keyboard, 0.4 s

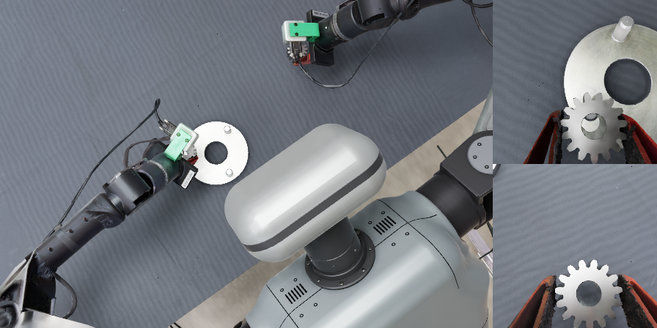R 110 1216 436, -56 83 -4, -7 1 100, 42. L -126 1245 224, 33 83 45, 81 0 -58, 42. Camera 1301, 0 99 16, 100 0 0

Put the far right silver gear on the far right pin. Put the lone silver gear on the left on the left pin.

R> x42 L> f4 s1 x42
